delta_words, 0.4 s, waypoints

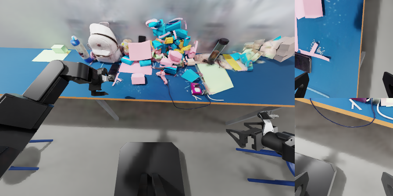R 411 426 91, -19 79 58, 96 2 28, 99. L -232 428 331, 23 91 33, 0 34 -94, 99. Base. Camera 602, 0 87 50, 100 0 0

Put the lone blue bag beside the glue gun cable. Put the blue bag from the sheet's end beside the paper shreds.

R right 0 tipaway 0 L right 0 B520499500
